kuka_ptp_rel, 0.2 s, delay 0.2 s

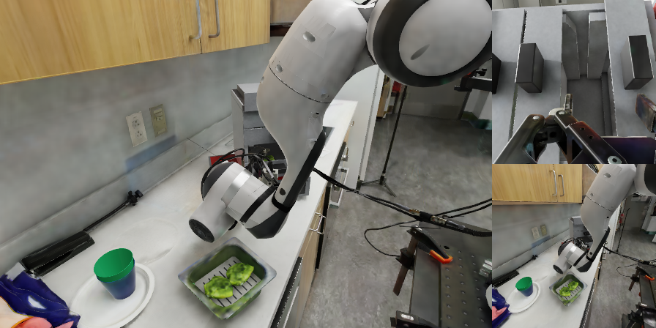R joints 23 53 -6 -98 -80 87 63, 622 -93 179, 15 -99 3, 5 -3 -100, 68. Camera 241 512 545, 53 -70 -47, -80 -59 -3

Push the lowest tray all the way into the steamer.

PTP_REL {A1 0.03, A2 -0.04, A3 -0.01, A4 -0.10, A5 -0.04, A6 -0.02, A7 0.17}
